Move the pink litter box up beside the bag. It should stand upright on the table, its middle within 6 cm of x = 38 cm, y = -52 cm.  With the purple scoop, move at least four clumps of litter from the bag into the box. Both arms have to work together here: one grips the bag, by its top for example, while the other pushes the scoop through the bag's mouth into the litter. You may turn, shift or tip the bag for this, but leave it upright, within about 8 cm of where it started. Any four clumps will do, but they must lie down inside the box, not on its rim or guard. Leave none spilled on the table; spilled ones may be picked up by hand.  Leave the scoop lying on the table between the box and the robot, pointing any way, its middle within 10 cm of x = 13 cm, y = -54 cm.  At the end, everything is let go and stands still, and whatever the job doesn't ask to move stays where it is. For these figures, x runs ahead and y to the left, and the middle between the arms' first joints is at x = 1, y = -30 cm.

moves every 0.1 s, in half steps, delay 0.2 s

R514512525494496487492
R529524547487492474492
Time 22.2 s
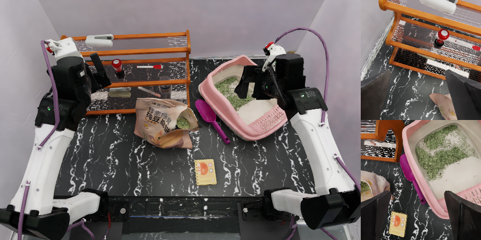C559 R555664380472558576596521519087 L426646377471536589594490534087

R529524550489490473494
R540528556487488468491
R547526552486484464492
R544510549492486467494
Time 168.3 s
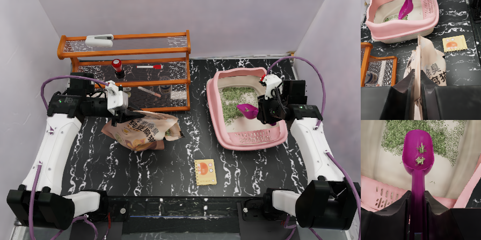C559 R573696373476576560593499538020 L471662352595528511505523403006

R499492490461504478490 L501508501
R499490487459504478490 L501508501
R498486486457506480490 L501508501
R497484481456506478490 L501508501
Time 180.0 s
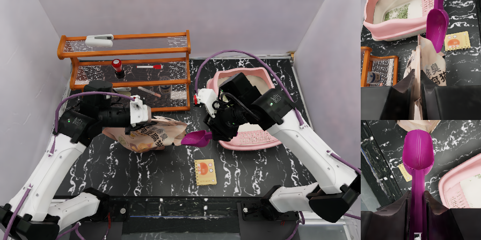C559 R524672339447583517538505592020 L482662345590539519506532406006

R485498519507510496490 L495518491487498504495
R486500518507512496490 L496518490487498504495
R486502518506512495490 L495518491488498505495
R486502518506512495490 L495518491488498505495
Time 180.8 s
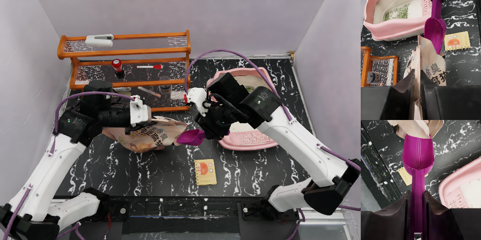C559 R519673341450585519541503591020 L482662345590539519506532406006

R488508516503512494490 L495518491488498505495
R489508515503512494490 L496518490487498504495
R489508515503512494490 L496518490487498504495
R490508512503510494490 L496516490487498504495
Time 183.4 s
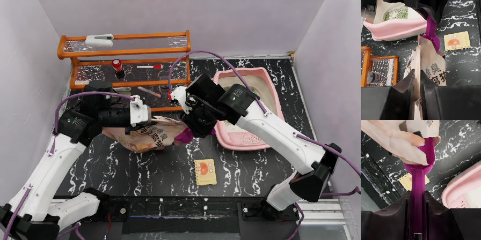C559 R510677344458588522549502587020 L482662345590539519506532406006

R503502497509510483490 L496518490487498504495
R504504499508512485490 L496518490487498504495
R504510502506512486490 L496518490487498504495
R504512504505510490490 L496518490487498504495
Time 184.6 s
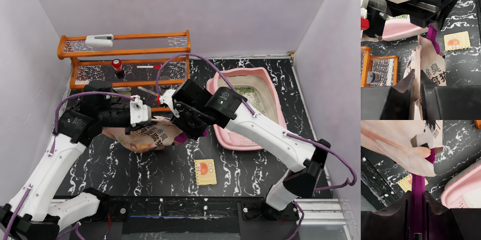C559 R505678344463589527549494587020 L482662345590539519506532406006

R498530507499506496490 L496518490487498504495
R498532507499506496490 L496518490487498504495
R498532507499506496490 L496518490487498504495
R498532507499506496490 L496518490487498504495
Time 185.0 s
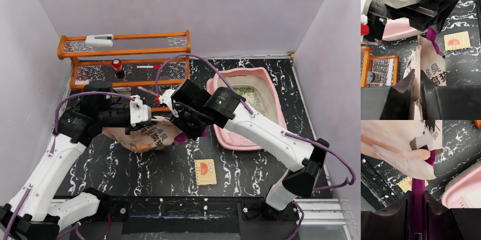C559 R505678344463589528550494586020 L482662345590539519506532406006

R500500500500500500490 L496518490487498504495
L496518490488498505495
L496518490488498505495
L496518490488498505495
R497500503499506511490 L496516490487500504495
R494500505499512523490 L496516490487500504495
R496504504496518531490 L496516490487500504495
R496504504494522538490 L496518490488498505495
R493504507494524541490 L496518490488498505495
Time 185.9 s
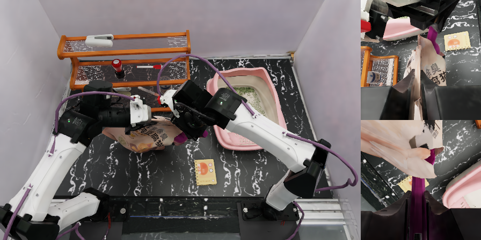C559 R505679344461588528552496585020 L481662345590539519506532406006

R491502508494526541490 L496518490488498505495
R490504507494526541490 L496518490487500504495
R490504507494528541490 L496518490487500504495
R493506507494524538490 L496518490487500504495
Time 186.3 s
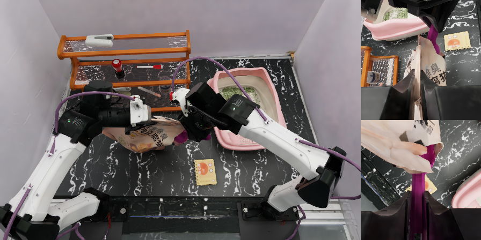C559 R507681344451582529560508579020 L481662345590539519506532406006

R494508505493522534490 L496518490488498505495
R496508504493520531490 L496518490488498505495
R497510503495514521490 L496518490488498505495
R498512504498510513490 L496518490487500504495
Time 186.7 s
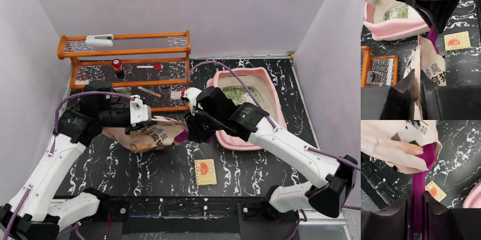C559 R507682344443575532566520572020 L481662345590539520506532406006

R496512504498506507490 L498516489487500504495
R497516506500504506490 L496518490487500504495
R495518507498504504490 L496518490488498505495
R495520507 L496518490488500505495
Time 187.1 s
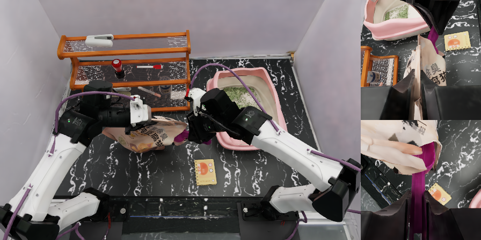C559 R507683344440573533568525569020 L481662345590539520507532406006

R497520508 L496518490488500505495
R495522510 L496518490488500505495
R498520510 L496518490488500505495
R498520510 L496518490488500505495
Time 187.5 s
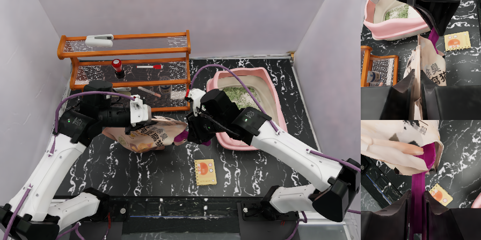C559 R506684344438572532567526570020 L481662345590540520507532406006

R498518510 L496518490488500505495
R499518511 L496518490488500505495
R499518511 L496518490488500505495
R499518511 L496518490488500505495
R500500500500500500490 L496518490488500505495
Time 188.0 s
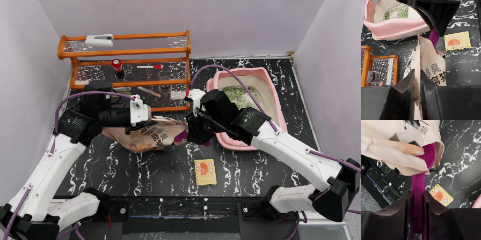C559 R506684344438572532567527570020 L481662345590540520507532406006

L496518490488500505495
L496518490488500505495
L496518490488500505495
R494498505498504515490 L496518490488500505495
R488496508496508531490 L496518490488500505495
R488496508499508531490 L496518490488500505495
R500500500500500500490 L496518490488500505495
R500500500500500500490 L496518490488500505495
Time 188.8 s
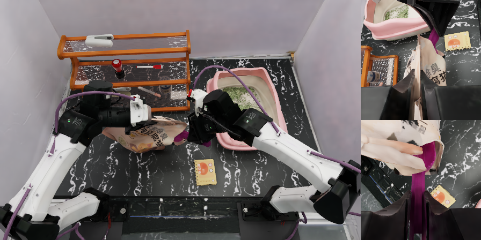C559 R506685344435569531566532568020 L481662345590540520507532406006

L496518490488500505495
R506502500 L496518490488500505495
R506502500 L496518490488500505495
R503496500501502504490 L496518490488500505495
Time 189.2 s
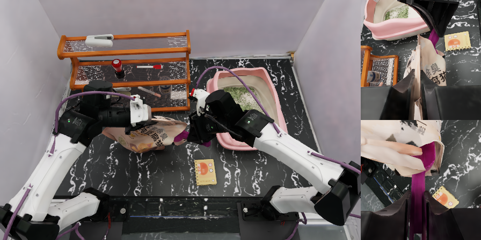C559 R506685344433568531566535567020 L481662345590540520507532406006

R501492501502502509490 L496518490488500505495
R500494503502506517490 L496518490488500505495
R497496506502508526490 L496518490488500505495
R495498507501510534490 L496518490488500505495
R492500510500512538490 L496518490488500505495
R491502514501512540490 L496518490488500505495
R489502515501512540490 L496518490488500505495
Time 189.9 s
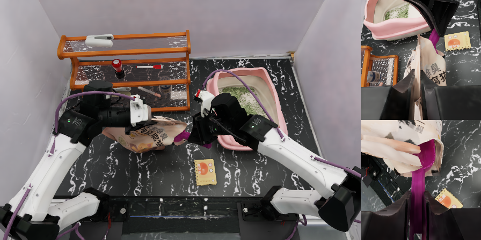C559 R507686344428562532564542564020 L481662345590540520507532406006

R489498515501510531490 L496518490488500505495
R494496514501508528490 L496518490488500505495
R492498512504506526490 L496518490488500505495
R494502514504506526490 L496518490488500505495
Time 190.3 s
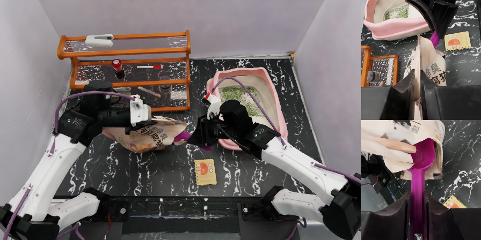C559 R506688344421551533560553560020 L481662345590540520507532406006

R492504512509498522490 L496518490488500505495
R500500500500500500490 L496518490488500505495
R500500500500500500490 L496518490488500505495
L496518490488500505495
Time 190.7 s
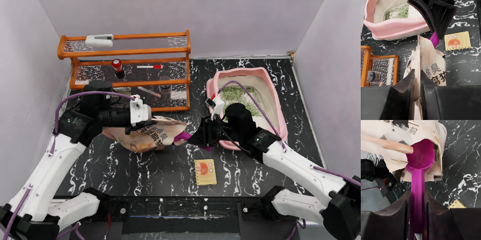C559 R507689345417544534555560558020 L481662345590540520507532406006

L496518490488500505495
L496518490488500505495
R507500502501490486490 L496518490488500505495
R513500502501478475490 L496518490488500505495
R513500502503480476490 L496518490488500505495
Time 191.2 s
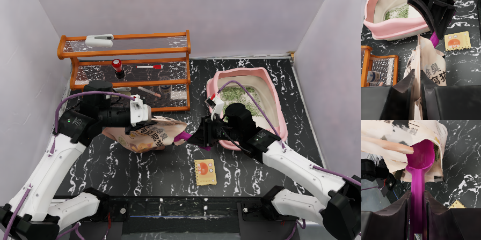C559 R506689345417544533555560558020 L481662345590540520507532406006

R516502499501474475490 L496518490488500505495
R519502497501474475490 L496518490488500505495
R517502498498474474490 L496518490488500505495
R514502498501478480490 L496518490488500505495
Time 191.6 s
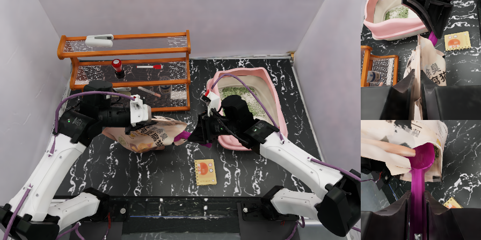C559 R507688346418552526555554564020 L481662345590540520507532406006

R513504496499482484490 L496518490488500505495
R510502499499486487490 L496518490488500505495
R507498505499486490490 L496518490488500505495
R505496506500488492490 L496518490488500505495
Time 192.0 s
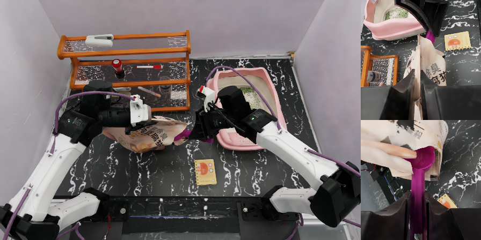C559 R507687347421558519552549570020 L481662345590540520507532406006

R506498503502490493490 L496518490488500505495
R501498504504494502490 L496518490488500505495
R497498508505498512490 L496518490488500505495
R495498510506500516490 L496518490488500505495
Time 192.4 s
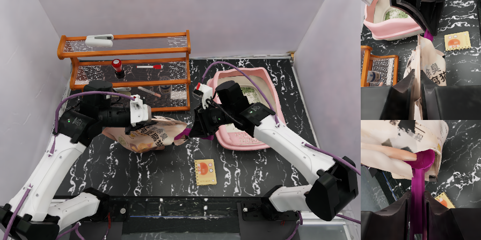C559 R507686348421560516551547572020 L481662345590540520507532406006

R494502511509502524490 L496518490488500505495
R492504510510506532490 L496518490488500505495
R492504510511508533490 L496518490488500505495
R491500511511508533490 L496518490488500505495
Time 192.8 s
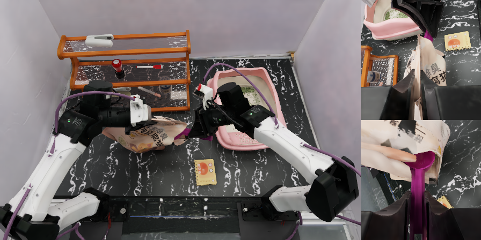C559 R506687349418555516547550573020 L481662345590540520507532406006

R489492515510506529490 L496518490488500505495
R491492514510506526490 L496518490488500505495
R494490514510506523490 L496518490488500505495
R495494513512506522490 L496518490488500505495
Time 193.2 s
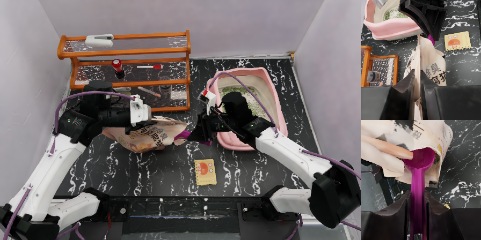C559 R505691348412544518542555572020 L481662345590540520507532406006

R497492511510506517490 L496518490488500505495
R497492508511504515490 L496518490488500505495
R495492507512500510490 L496518490488500505495
R494492505515498508490 L496518490488500505495
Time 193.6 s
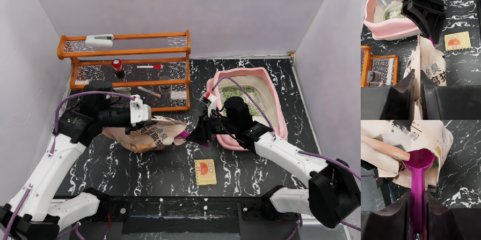C559 R504693349409537520539556573020 L481662345590540520507532406006

R490490504517496506490 L496518490488500505495
R488492505518494505490 L496518490488500505495
R485492508522494504490 L496518490488500505495
R490490507528494501490 L496518490488500505495
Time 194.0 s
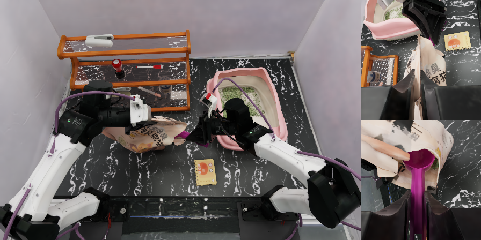C559 R504693349409535520538556574020 L481662345590540520507532406006

R496488504533496497490 L496518490488500505495
R500484500543498494490 L498518489488500505495
R500500500500500500490 L498518489488500505495
R500500500500500500490 L496518490488500505495
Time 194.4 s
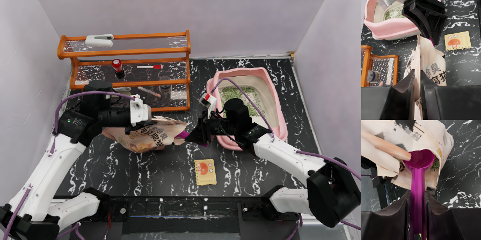C559 R503694349409535520537551578020 L481662345590540520507532406006

R503506503493502501490 L498518489488500505495
L498518489488500505495
L498518489488500505495
L498518489488500505495
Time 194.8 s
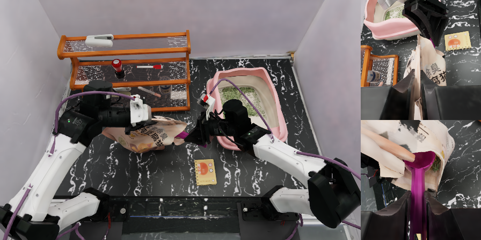C559 R503693348409535520536548580020 L481662345590540520507532406006

R509502495506498492490 L498518489487500504495
R517506490513496485490 L498518489487500504495
R523506487521492478490 L498518489488500505495
R528504483525492474490 L496518490488500505495
R532498482530490473490 L496518490488500505495
R536494481534488472490 L498518489488500505495
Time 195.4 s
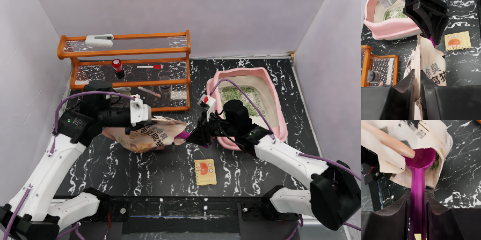C559 R504694348410538521537542583020 L481662345590540520507532406006

R541492479534486472490 L498518489488500505495
R542492481534486472490 L496518490488500505495
R548492481531486475490 L496518490488500505495
R555490483529484476490 L498518489487500504495
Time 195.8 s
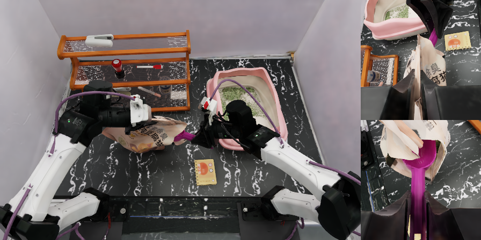C559 R509692346413543523536526590020 L481662345590540520507532406006

R559486484525486477490 L496518490488500505495
R560486486522486480490 L496518490488500505495
R556488484515490487490 L496518490488500505495
R548490481510492493490 L496518490488500505495
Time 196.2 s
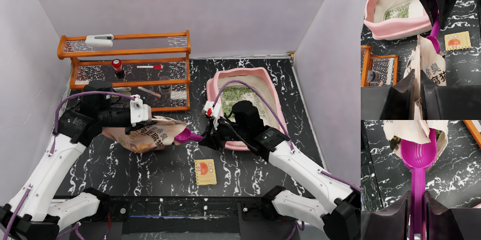C559 R515690344416548524532510594020 L481662345590540520507532406006

R541492479507496499490 L496518490488500505495
R526492484506496500490 L496518490488500505495
R522498485 L498518489488500505495
R520506487501498499490 L496518490488500505495
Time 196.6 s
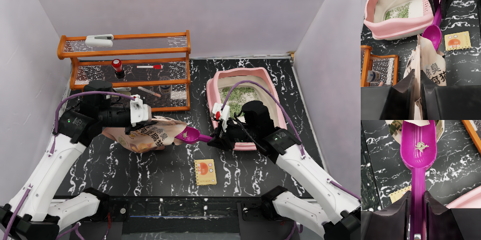C559 R522688343417550525531504595020 L481662345590540520507532406006

R523508490 L496518490488500505495
R525506488503500500490 L498518489488500505495
R525504488 L496518490488500505495
R519506488 L496518490488500505495
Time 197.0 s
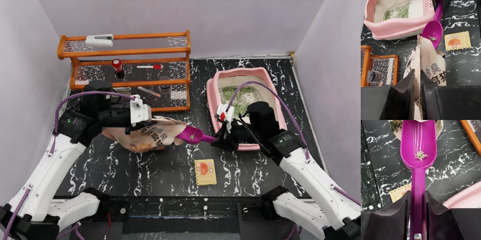C559 R525687342417549526532503595020 L481662345590540520507532406006

R513506488 L498518489488500505495
R508508490 L496518490488500505495
R506508492 L496518490488500505495
R506508495 L498518489488500505495
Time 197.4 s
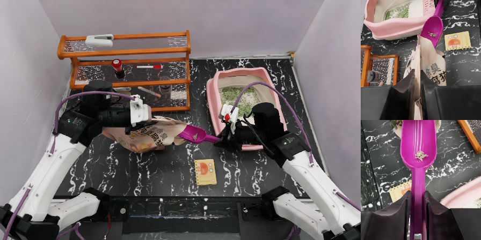C559 R527687341417548527532503595020 L481662345590540520507532406006

R506508495 L496518490488500505495
R504506496 L496518490488500505495
R503504494 L498518489488500505495
L496518490488500505495
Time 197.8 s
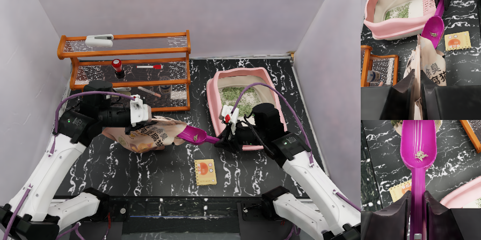C559 R527687341417548526532503595020 L481662345590540520507532406006

L496518490488500505495
L496518490488500505495
L496518490488500505495
L496518490488500505495
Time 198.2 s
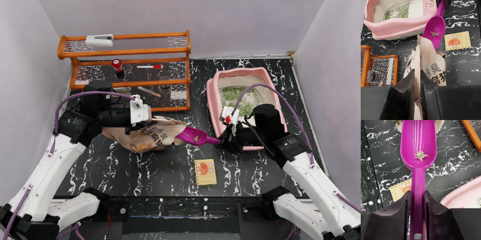C559 R528688340416549526531502595020 L481662345590540520507532406006

R513508494 L496518490488500505495
R526516484500496500490 L496518490488500505495
R536520481 L496518490488500505495
R539520481499496501490 L496518490488500505495
R538522474497504506490 L496518490488500505495
R538526465494512511490 L496518490488500505495
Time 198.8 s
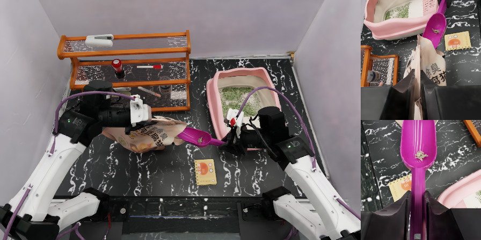C559 R532690339417548527532502595020 L481662345590540520507532406006

R540524467496520514490 L496518490488500505495
R541516474498524515490 L496518490488500505495
R522512507508528515490 L496518490488500505495
R504510529514530512490 L496518490488500505495
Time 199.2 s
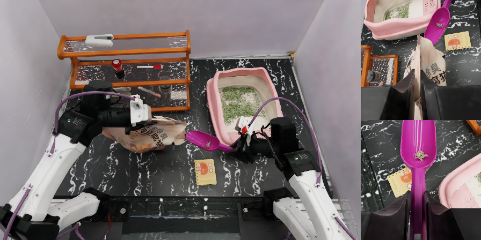C559 R540694336417544535540502592020 L481662345590540520507532406006

R491508532512522508490 L496518490488500505495
R489484548521528511490 L496518490488500505495
R493468558525534515490 L496518490488500505495
R495468554523534517490 L496518490488500505495
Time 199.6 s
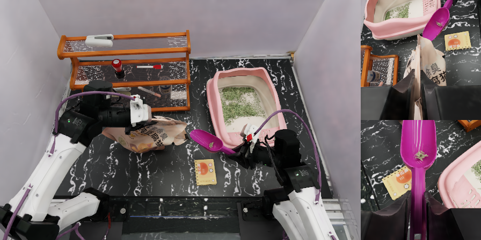C559 R541697336419539544548500588020 L481662345590540520507532406006

R492462548523534522490 L496518490488500505495
R489456545524534529490 L496518490488500505495
R487452539525532537490 L496518490488500505495
R487446536524532541490 L498518489488500505495
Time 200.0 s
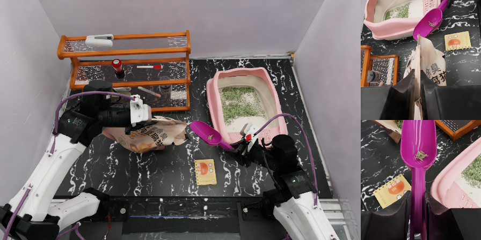C559 R539697340422529556557496582020 L481662345590540520507532406006

R496444534520528534490 L496518490488500505495
R501448531516522526490 L496518490488500505495
R506454527512518519490 L496518490488500505495
R506464522509514513490 L496518490488500505495
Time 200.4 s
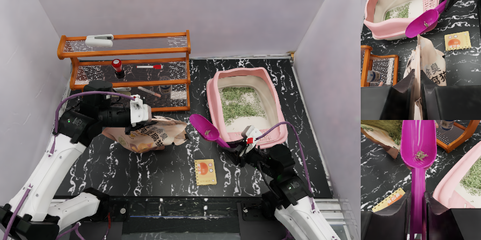C559 R536695342424515563563498577020 L481662345590540520507532406006

R506472516507512510490 L496518490488500505495
R505476514505510509490 L496518490488500505495
R505480512505508506490 L496518490488500505495
R502486509504506504490 L496518490488500505495
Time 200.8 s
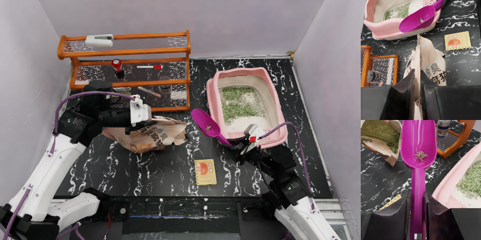C559 R536692343426511566566499575020 L481662345590540520507532406006

R501492504 L496518490488500505495
R500496503 L496518490488500505495
L496518490488500505495
L496518490488500505495
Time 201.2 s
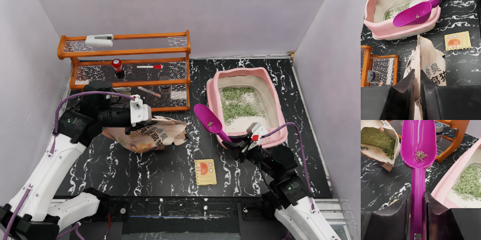C559 R537689345428507569569500572020 L481662345590540520507532406006

L498518489488500505495
L496518490488500505495
L496518490488500505495
L498518489488500505495
L496518490488500505495
L496518490488500505495
L498518489488500505495
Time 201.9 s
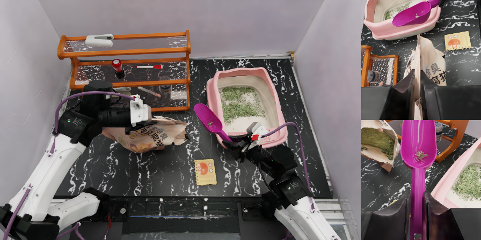C559 R537690345428507569569500572020 L481662345590540520507532406006

L496518490488500505495
R507496499491498484490 L496518490488500505495
R513492499483496469490 L498518489488500505495
R520484495475492458490 L496518490488500505495
R526484490474488453490 L496518490488500505495
R531498480470484449490 L498518489488500505495
